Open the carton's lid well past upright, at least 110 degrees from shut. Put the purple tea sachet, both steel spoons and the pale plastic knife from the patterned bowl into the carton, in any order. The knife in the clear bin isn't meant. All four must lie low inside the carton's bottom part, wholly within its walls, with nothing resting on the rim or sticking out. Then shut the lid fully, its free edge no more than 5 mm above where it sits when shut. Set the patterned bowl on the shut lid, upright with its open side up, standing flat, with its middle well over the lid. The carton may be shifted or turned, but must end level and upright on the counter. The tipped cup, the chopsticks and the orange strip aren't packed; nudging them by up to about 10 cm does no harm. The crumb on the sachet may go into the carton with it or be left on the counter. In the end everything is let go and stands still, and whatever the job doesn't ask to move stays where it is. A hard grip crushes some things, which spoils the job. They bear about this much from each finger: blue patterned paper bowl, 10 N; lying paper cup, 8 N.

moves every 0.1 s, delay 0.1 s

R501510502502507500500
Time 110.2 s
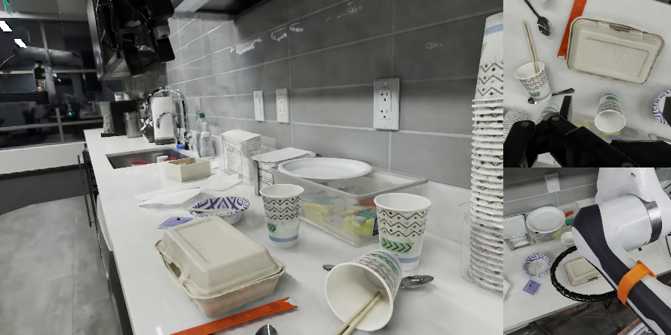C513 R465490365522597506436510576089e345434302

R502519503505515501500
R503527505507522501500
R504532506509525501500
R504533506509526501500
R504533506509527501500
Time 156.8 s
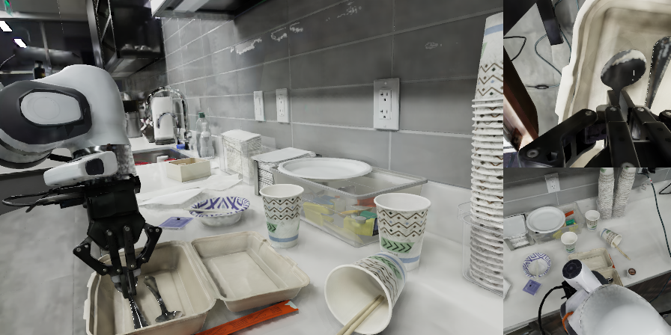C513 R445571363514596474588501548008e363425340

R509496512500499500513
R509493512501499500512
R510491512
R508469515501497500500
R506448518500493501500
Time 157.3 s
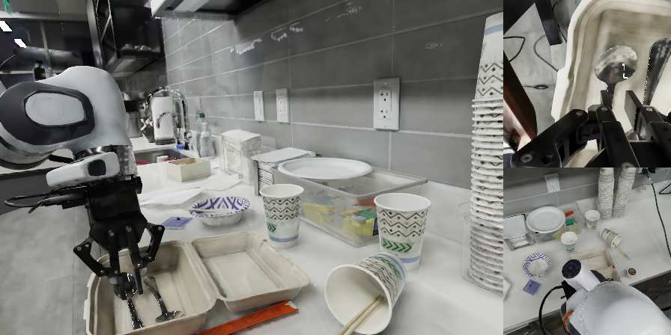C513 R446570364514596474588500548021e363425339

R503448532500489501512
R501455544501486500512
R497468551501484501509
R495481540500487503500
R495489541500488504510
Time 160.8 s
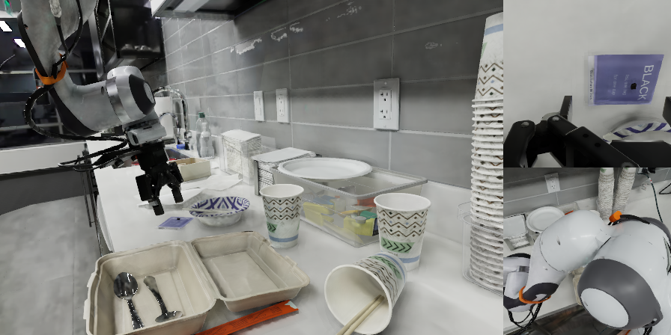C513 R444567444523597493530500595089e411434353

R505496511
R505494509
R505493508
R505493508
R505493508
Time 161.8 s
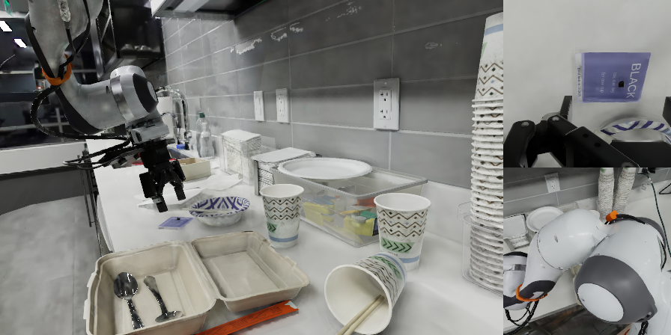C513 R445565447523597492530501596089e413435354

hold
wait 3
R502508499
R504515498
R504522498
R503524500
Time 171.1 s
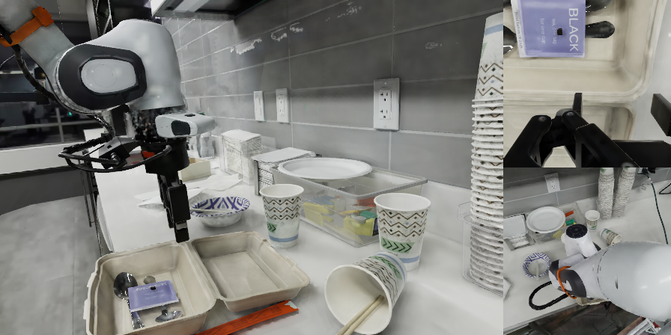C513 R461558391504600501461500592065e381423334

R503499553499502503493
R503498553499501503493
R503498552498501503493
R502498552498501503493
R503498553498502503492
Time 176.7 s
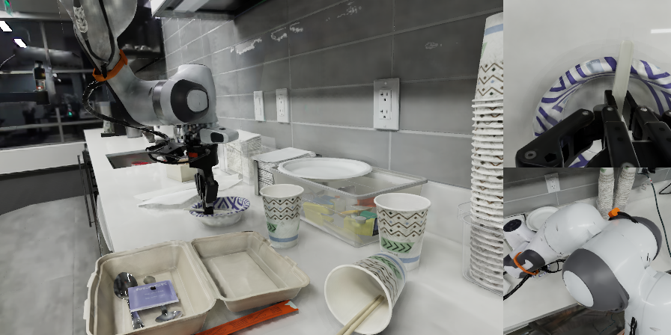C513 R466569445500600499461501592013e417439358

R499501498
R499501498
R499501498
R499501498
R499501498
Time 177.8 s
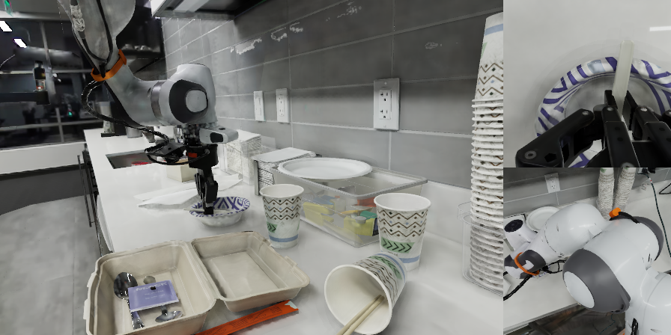C513 R466568445501600500463500593013e415438357

R496454491497523496490
R494455484497526495490
R491466471497527495490
R489476459496528495490
R489485465497520497490
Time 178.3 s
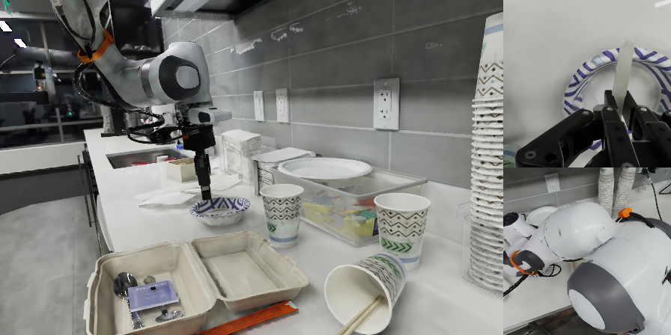C513 R466556439506600497493503600013e407432353

R488489462497520497490
R488490461498521497490
R490491468498518497490
R491490465499519496490
R491490462499521495490
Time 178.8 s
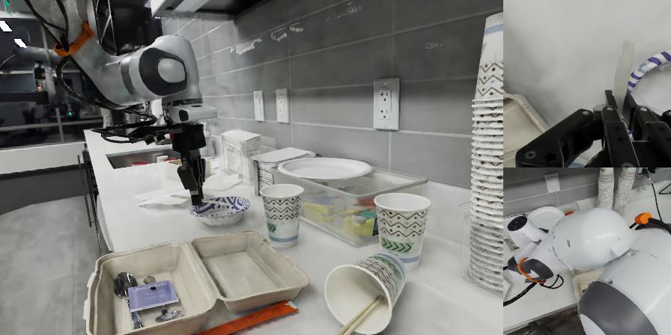C513 R463556423507599491519507598013e398428346

R492491469500517496490
R492491466499519495490
R492491463499521495490
R494491470500517495490
R494491466499518495490
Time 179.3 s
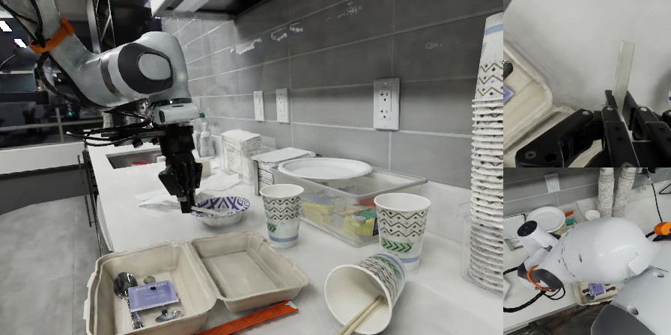C513 R460555411508599488539508592013e391425342

R493491462499521495490
R494491469499517495490
R494491466499519495490
R494491463499521494490
R495491469499517495490
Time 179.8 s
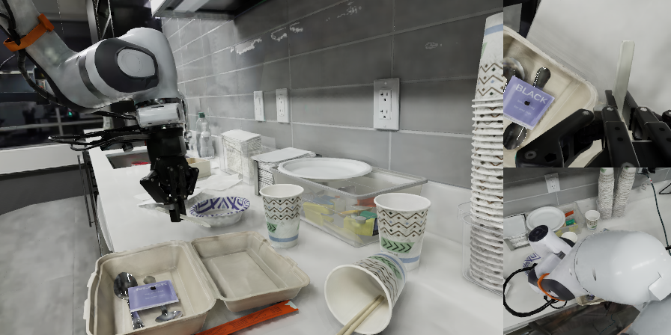C513 R458555398509598484560508580013e383423337

R495491465499518495490
R494491462499521495490
R495491469499517495490
R495491465498519495490
R494491462498521495490e472501484
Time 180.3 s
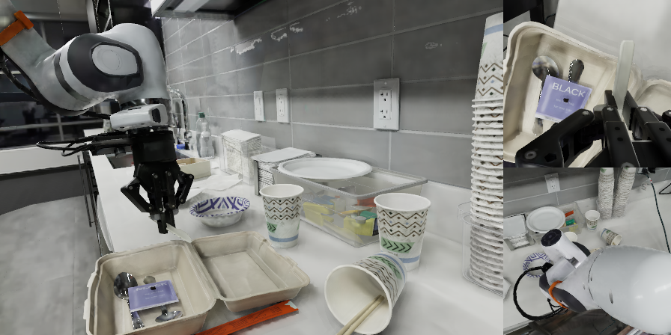C513 R455555385509598481576505565013e375423332

R495491468498517496490
R495491464497519495490
R493490461496521495490
R495490468496517495490
R497495466496518495490
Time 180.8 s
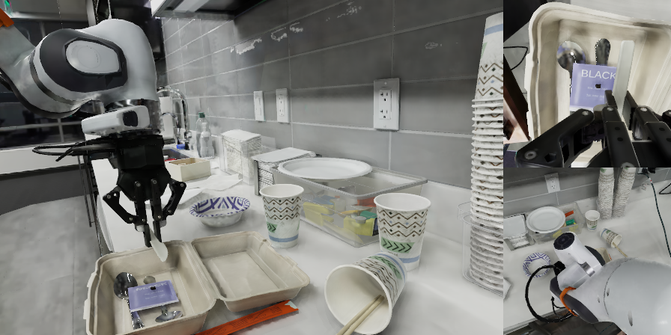C513 R452555372507597478590503544013e369423328

R498500465496519495490
R499510471496515496490
R501516479496509496490
R504518488497504496490
R507515493497501497490
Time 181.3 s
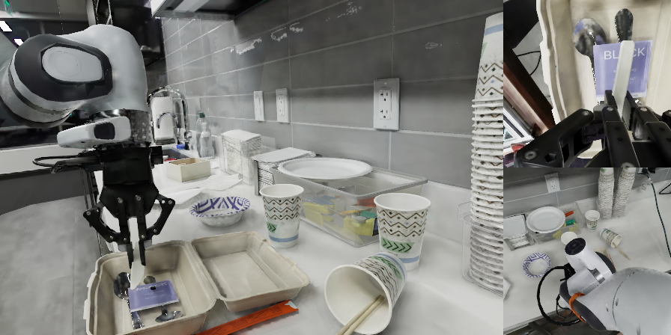C513 R449560362506597475596502528013e366423328

R508514498497500498490
R510512500497500498490
R510511502497500498490
R510510502497500498490
R509506502497499498490
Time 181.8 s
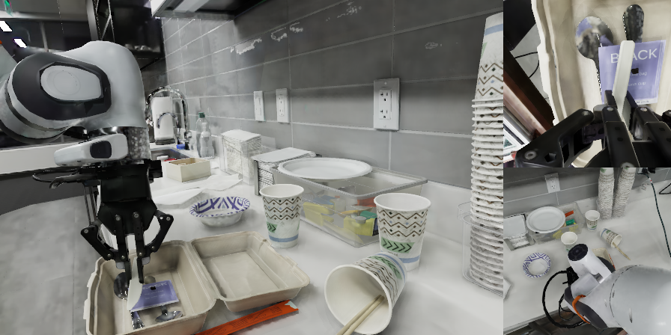C513 R449565361505597475596502527013e369423329

R509506503498499498490
R510506503498499497490
R510506502498499497490
R509504502497499498490
R509502502497499498490
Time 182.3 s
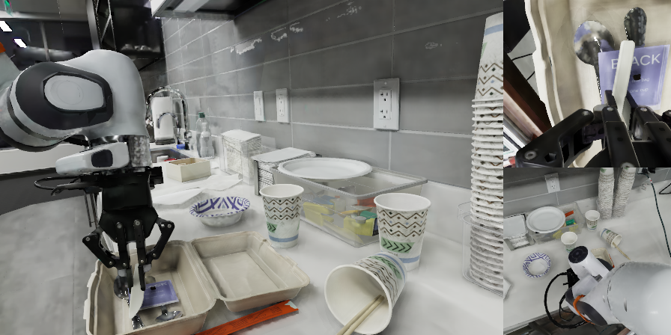C513 R449567361506597475596501527013e372423331

R509500503497499498515
R510499503498499498515
R510498503498499498514
R510498503498499498506
R509498503
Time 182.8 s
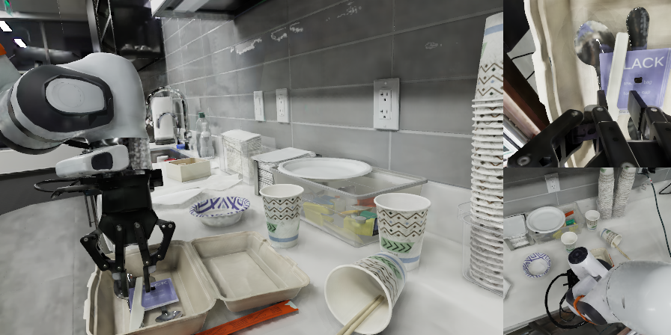C513 R449568360507596474596501528027e373423331

R508498504
R505499503
R503500502
hold
hold
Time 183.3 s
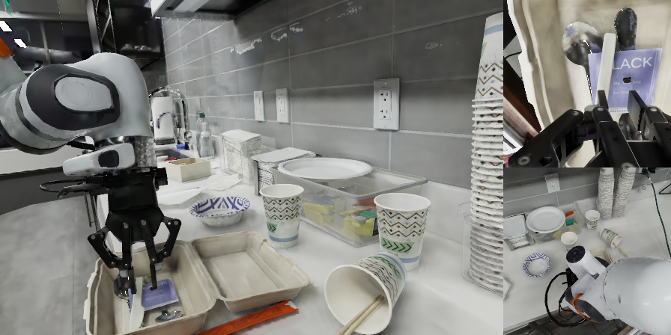C513 R451568362508596474596500528027e374423332

hold
R499499498
R499499498
R499499498
R499499498
R499499498
R499499498
R499499499
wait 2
R504476501504500502500
R508453502508500505500
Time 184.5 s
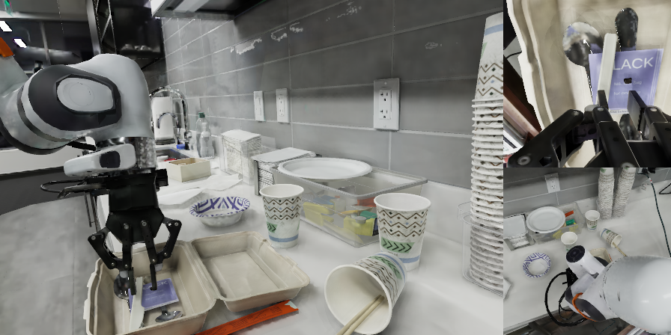C513 R451567361507596473596501528027e374423331

R522452508515499509505
R532460514520497511505
R528478514518496511500
R531494516517496512505
R535504519517496513505
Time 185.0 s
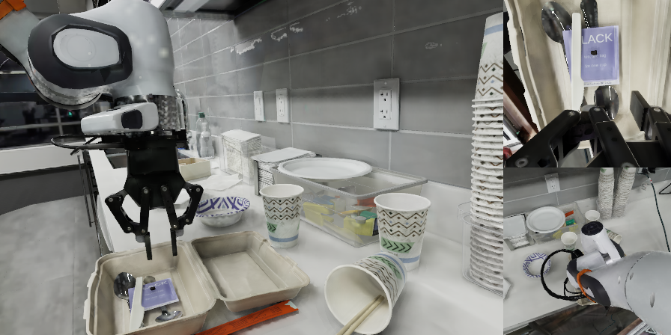C513 R462553361499599490596504528033e372423327

R539508522517496514500
R545510522518497514500
R549510522518497514500
R549510522518497514500
R550510522518497513509
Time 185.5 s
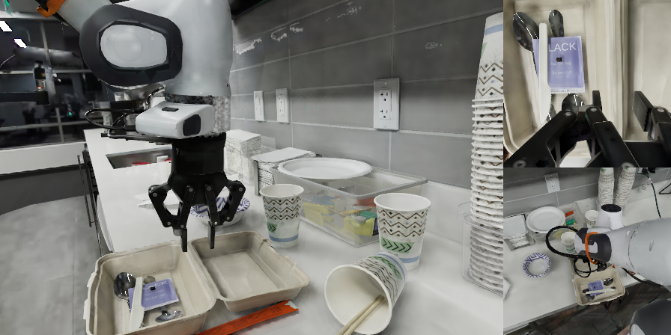C513 R476553366485598509594511531037e389424330

R552510522518497513509
R552510520518497512507
R554510519518497512500
R556510518519497512505
R555510518519497511505
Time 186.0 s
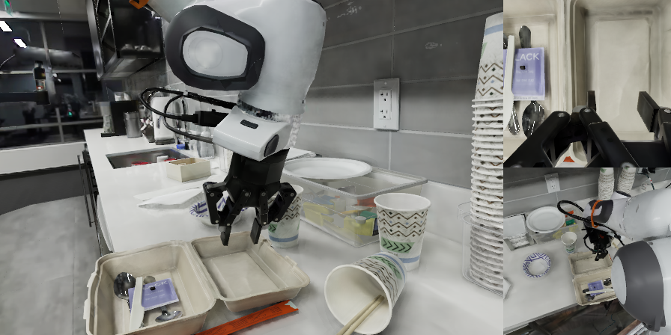C513 R491554371471592527591519536048e410430334

R554516517518498513500
R551520516516498514500
R542521515513498512500
R529526512509499511493
R517527510505499510493
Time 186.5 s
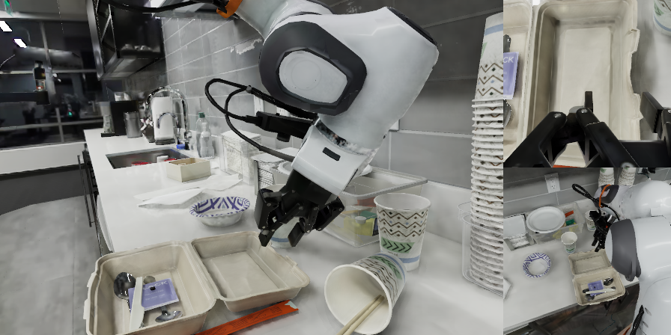C513 R504559373457581539588528540049e429441336

R509525510503499509495
R506521509502500508500
R506515508502501505500
R505512506501502505486
R503510504501502504486
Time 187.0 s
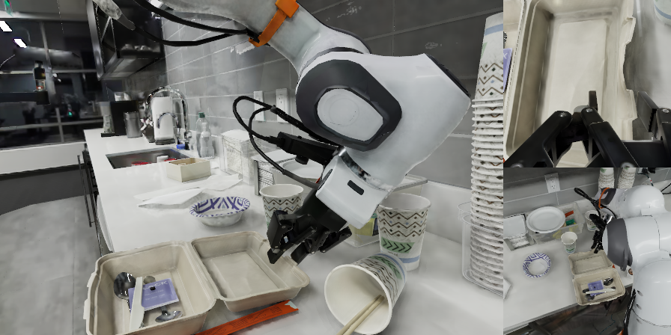C513 R505566373449577538584535542042e438449338

R502510504500502505489
R501511503500502505500
R501512502499502505500
R501512502499501504500
R502510502500501503500
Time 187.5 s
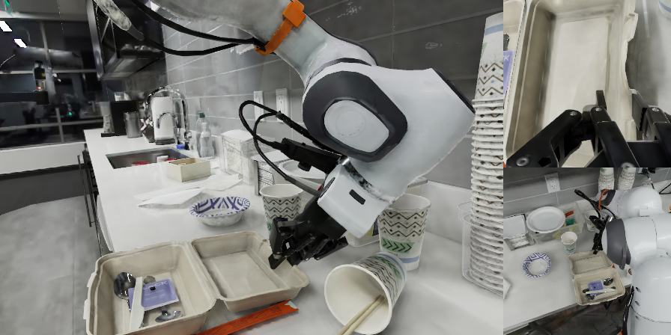C513 R503568373446575538583540540030e439451338

R503507502
R504505502
R505504502
R504504502
R504505502
